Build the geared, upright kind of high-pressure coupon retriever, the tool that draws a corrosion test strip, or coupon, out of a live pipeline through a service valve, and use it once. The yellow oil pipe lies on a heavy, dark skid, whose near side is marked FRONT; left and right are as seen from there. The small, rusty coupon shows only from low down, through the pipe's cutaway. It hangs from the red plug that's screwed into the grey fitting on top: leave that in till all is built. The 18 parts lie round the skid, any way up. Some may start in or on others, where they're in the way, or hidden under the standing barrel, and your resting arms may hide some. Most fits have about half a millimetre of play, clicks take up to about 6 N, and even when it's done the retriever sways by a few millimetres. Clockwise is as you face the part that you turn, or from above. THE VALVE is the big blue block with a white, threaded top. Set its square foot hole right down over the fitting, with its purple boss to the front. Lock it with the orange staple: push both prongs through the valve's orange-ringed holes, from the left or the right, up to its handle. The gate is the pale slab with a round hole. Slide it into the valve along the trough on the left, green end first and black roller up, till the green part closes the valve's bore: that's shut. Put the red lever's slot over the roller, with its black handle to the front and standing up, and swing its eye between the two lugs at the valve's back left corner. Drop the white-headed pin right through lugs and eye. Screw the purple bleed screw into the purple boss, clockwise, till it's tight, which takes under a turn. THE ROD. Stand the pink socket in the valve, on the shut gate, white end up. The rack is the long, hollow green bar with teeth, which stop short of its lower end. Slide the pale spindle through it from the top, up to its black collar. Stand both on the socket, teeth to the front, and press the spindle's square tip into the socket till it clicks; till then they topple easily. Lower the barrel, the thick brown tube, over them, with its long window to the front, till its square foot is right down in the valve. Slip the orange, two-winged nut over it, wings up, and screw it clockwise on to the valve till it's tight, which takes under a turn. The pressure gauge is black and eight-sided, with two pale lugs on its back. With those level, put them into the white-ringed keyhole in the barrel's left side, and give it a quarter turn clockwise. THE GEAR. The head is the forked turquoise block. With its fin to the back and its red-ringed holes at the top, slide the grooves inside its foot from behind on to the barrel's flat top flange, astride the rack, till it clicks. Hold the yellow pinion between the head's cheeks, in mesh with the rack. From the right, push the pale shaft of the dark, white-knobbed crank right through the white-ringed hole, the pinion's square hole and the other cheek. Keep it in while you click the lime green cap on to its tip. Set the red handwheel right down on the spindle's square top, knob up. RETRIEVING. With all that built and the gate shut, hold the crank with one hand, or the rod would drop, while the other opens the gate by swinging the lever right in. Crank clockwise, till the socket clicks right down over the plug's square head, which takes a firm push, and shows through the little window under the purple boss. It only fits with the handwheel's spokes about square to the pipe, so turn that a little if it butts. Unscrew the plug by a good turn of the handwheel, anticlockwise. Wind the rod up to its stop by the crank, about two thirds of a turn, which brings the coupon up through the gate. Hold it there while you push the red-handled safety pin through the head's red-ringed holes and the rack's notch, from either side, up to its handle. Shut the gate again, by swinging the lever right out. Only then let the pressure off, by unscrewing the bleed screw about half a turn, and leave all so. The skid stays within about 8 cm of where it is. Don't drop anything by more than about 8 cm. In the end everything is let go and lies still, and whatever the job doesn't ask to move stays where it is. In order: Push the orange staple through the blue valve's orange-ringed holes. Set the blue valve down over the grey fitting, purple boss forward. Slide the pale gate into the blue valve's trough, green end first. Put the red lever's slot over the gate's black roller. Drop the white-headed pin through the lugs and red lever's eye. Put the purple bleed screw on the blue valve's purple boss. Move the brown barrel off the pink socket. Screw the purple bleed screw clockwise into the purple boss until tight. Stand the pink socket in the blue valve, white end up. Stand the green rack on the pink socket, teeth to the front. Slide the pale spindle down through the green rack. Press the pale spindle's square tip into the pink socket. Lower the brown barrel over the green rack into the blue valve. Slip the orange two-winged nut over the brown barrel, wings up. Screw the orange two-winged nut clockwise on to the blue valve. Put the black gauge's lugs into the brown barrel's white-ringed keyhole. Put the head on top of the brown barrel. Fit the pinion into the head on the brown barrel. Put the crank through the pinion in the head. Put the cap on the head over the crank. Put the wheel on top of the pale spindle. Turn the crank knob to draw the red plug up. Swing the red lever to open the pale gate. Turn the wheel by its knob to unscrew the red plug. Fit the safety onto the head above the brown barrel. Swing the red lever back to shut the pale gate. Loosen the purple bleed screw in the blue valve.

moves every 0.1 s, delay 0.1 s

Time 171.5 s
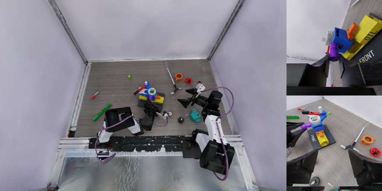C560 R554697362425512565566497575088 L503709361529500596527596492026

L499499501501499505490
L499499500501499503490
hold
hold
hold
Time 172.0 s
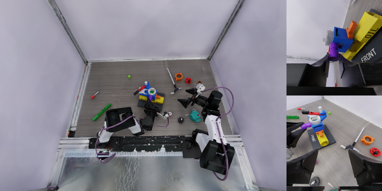C560 R554697362425512565566497575088 L503709361528500596521598494027

hold
R515498510502505501500 L500499500498502492490
R529496520504511501500 L501499500497503487490
R539496525504514502500 L501499500497503487514
R539497525504514503500 L501499500497503487514
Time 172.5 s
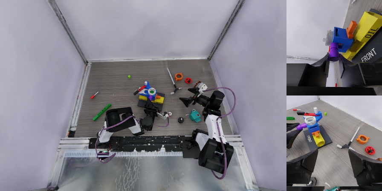C560 R560696365430510571571496571088 L503709361527500596521598494027

R535498522503512503500 L497499486497503489513
R532498520503511502500 L494500472497504489500
R521497514503508501500 L500501462495507489500
R511497509502505500500 L509502457494511488500
R504495505502502500500 L524502464489516487500
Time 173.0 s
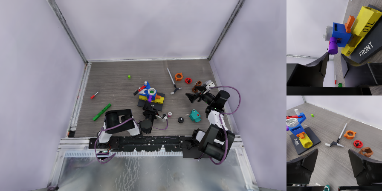C560 R572698372440508580580499560088 L501709355527501596522597493039

R502496503 L532507470484520489500
R502497502 L541510479478524491500
R501498502 L551512482473527491500
R501498502 L559514485466529490500
L560518486460529491500
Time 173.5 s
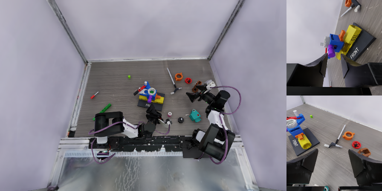C560 R572697373441507581581498559088 L509707348541510591525594479039

L552522488454526492505
L544524488449523493506
L535525483446519493506
L528524477443516494500
L520522473442512494500
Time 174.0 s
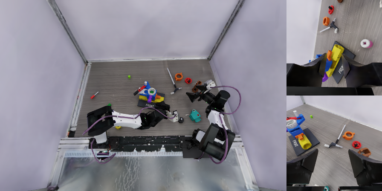C560 R572697373441507581581498559088 L529709351564541565520573435045

L515520470442509494500
L509524468444506495500
L506530466446504496500
L501544464451502499500
L497551464456501501500
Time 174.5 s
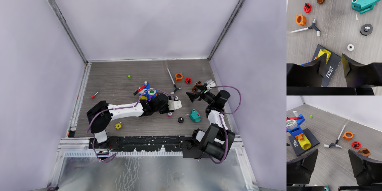C560 R572697373441507581581498559088 L534712350570562535518532407046

L498538467466500500500
L501522472475500498500
L503508476482500497500
L504504480485500496500
L503504482487499496500
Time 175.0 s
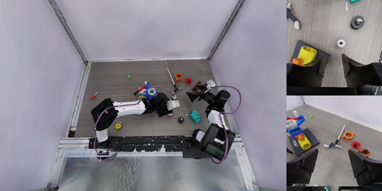C560 R572697373441506581581498559088 L532723345567571520517511402046

L503503483487499496500
L502503485489499497500
L501503488491499498500
L500503491493499499500
L499504494496499500500
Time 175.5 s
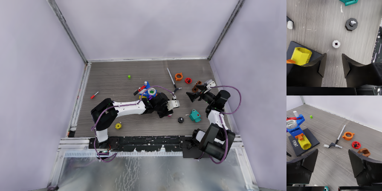C560 R572697373441506581581498559088 L533723342570570514517502401046

L498504497
L498503499
hold
hold
hold
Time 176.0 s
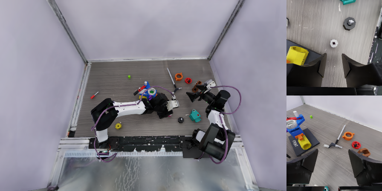C560 R572697373441506581581498559088 L533724340570571512518498402046

L502502502501497500500
L504503504501493500500
L507505504501491500500
L508507506502489500500
L511508504502489499500
L513507504502489499500
L514506505502490498500
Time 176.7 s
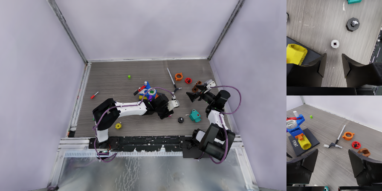C560 R572697373441506581581498559088 L534727341567572517527498404046

L515506506502491498500
L513502507503493498500
L514499507503495497500
L516496508504497497500
L517496509504498496500
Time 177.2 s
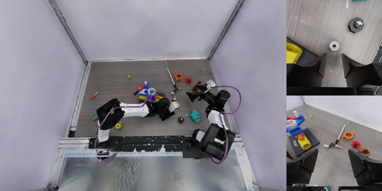C560 R572697373441506581581498559088 L535731340565573520533497406046

L518496509504498497500
L519496508504499496500
L519493508504499496500
L517490507504499496500
L515489506504499496500
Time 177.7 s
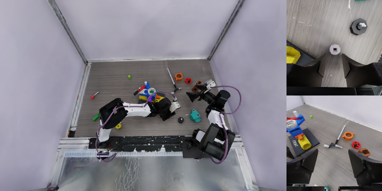C560 R572697373441506581581498559088 L537735341564574521534497406046

L514487506504499496500
L513488505504499496500
L513488505504499496500
L512489505503499496500
L508494504502499498500
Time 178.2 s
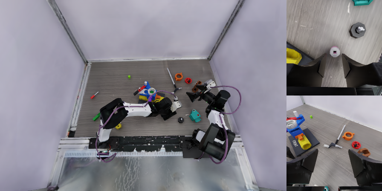C560 R572697373441506581581498559088 L539733342566572522534498406046

L503498503
hold
L498502500
L498501499
L498501499
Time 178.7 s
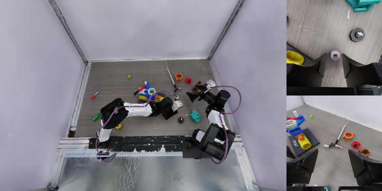C560 R572697373441506581581498559088 L541731343567570524535499406046

L498501499
L498502499
L498501499
L498501499
L498502499
L499501499
L498502498
L498502498
L498503497
L498503496
L498503496500500500460
L498503496500500500460
L497503497500500500466
L497503498500500500474
L497503498500500500474
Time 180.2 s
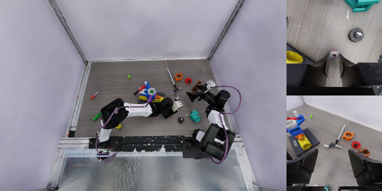C560 R572697373441507581581498559088 L541731343567570524535499406026

L497503498500500501474
L494488498499500502490
L491474498498500504490
L491474499498500504490
L488464507499501503490
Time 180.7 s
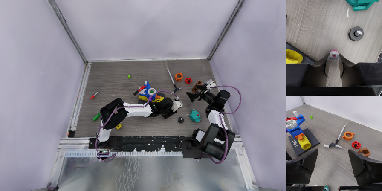C560 R572697373441507581581498559088 L539731342565572523535499406026

L487454517
L483447524501502497490
L487452522502502496490
R490502493499497499500 L486451523502503496490
R480503487498493499500 L486452521501504497490
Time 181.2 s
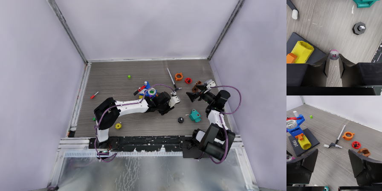C560 R572697373441507581581498559088 L533722346562575523536499407026

R472504481497490499500 L483450521501505497490
R475504484498491498500 L486455520501503496490
R475506483497491499500 L485452520502503496490
R476507483497490499500 L485451519502504496490
R472506482498489499500 L482448522501504497490
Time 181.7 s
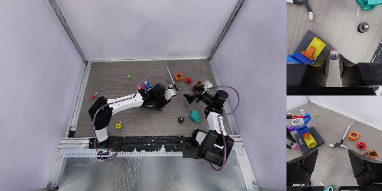C560 R567696370437509577577498563088 L527713352562575523537499407026

R477504485499491499500 L484455519502504496490
R476503484500490498500 L482454519502504496490
R476503484499490498500 L481455518502505496490
R475503484499490498500 L482454519501505496490
R482502488500492499500 L479451525503504495490
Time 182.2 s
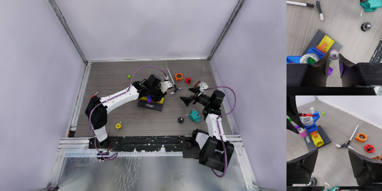C560 R558697365430511570570498571088 L520702361563575523536498407027

R490502492500495499500 L479455525503504495490
R496502496 L482462519503504495490
R496502496 L483471517503504496490
R496501497 L484480514502504497490
R496500497502498500500 L485484513502504497490
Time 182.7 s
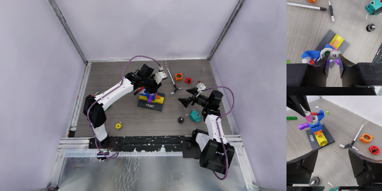C560 R556697363427513567568499573088 L513694370564573525537499407027

R496499497 L488484513502503496490
R496500497 L491484512502503496490
R497500498 L495484507502503496490
R498502498 L498485504502504496490
R499503498 L500486503502503496490
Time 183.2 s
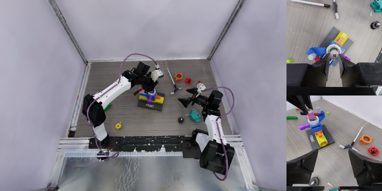C560 R555696363427512567567497574088 L508694374563573525538499407027

R499504498 L501488503502503496490
R499504499 L501490503503503496490
R500503499 L500493503502503496490
L500496503502503496490
L500497502502503496490
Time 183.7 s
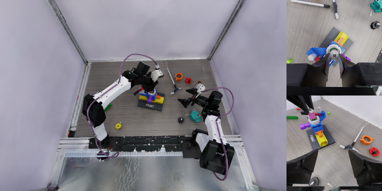C560 R555697362426511566566497575088 L509694374564573525537499407027

L500494503502503496490
L500490503503503496490
L500488503503503496490
L500488503503502496490
L500488503502502496490
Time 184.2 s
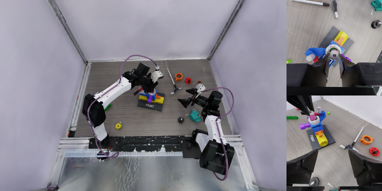C560 R555697362426511566566497575088 L509696374563573524537499407027

L500488503502502496490
L500488502502502496490
L500489502502502497490
L501491501502502498490
L501495500
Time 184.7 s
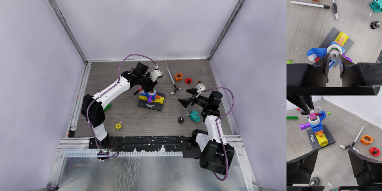C560 R555697362426511566566497575088 L508694374566571524536499407027

L501498501
L501498501
L501498502
L501498502
L501498502
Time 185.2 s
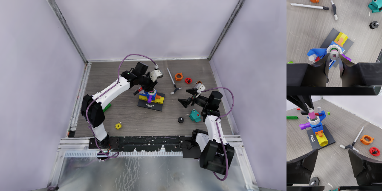C560 R555697362426511566566497575088 L508694374567571524534499406027

hold
L500502500
L499504500
L499504499
L499504499
L500506499
L501508500
L501510500
L501512501
L501514501
L501517501
L501519500
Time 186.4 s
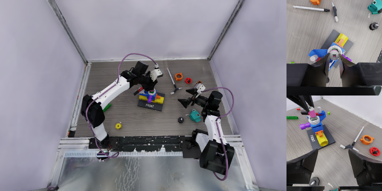C560 R555697362426511566566498575088 L509692375567570525534500406027

L501522500
L500522499
L501522500
L500522500
L500522499
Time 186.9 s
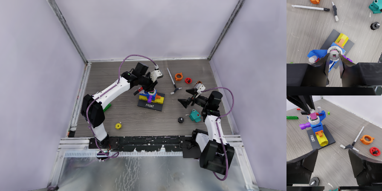C560 R555697362426511566566498575088 L509695375567570525534500406027

L500520499
L500517499
L500514499
L500513499
L500513499
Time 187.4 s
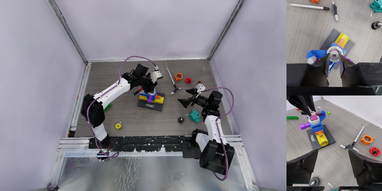C560 R555697362426511566566498575088 L509697375567570525534500406027

L499514498
L499512499
L500508499
L501504501
L501502501
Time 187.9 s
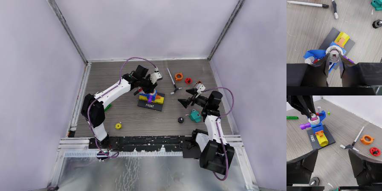C560 R555697362426511566566498575088 L509700374567571524534499406027

hold
hold
hold
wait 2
R506500522490507499489 L499500500500500501514
R512500543480514499489 L499500500500500501510
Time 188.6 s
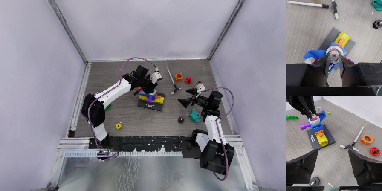C560 R555697362426512566567498574087 L509700375567570524534499406027

R515498562474518497480 L497482497498500502509
R517499572472520495487 L495464495497500503500
R515507569473521492480 L474466492495497507500
R512509566474521490487 L453476491494494510500
R508517563475520487480 L433501484490491514500
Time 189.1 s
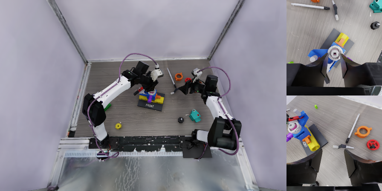C560 R558700384438536569577517561060 L508694375565572524535499406036

R506524561475520485487 L421511483489490516500
R504531556476519482480 L420515481490490516500
R502535552477519481487 L424517479491492516500
R499538548479518479480 L427519479491492515500
R496540545481516478487 L427521480491493515500
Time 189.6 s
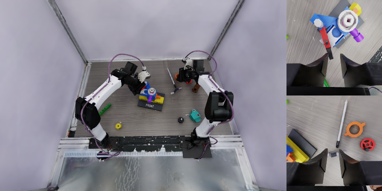C560 R557712406458567562590519540031 L482700371548585522549494413036

R494537537485514478491 L427522481491492515500
R494533530488511479500 L428522482491493516500
R496523521492509483500 L429523481491493516500
R498514518495507486500 L430523481491493516500
R501503513499506491500 L430524480490493516500
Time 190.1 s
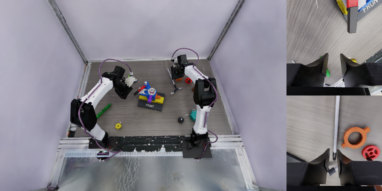C560 R553729417481585549596506528021 L455712367529595516562494422036

R502496510501504494500 L430524480490492516500
R502492508502503496500 L434524481490492515500
R501490509503502497500 L438525482490492515500
R500490510504502498500 L447525483489493514500
R499491510504501498500 L454526484488494513500
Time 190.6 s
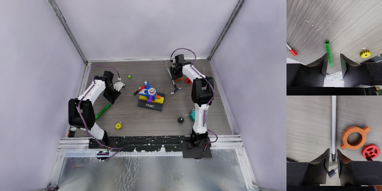C560 R553731417486587547597502526021 L433721363512599509572498431036

R498493508503501498500 L470518488491497509500
R498495506 L482509491494499506500
R499498503 L492500493497501503500
L495498494497502502500
R501502499 L496498493497502501500
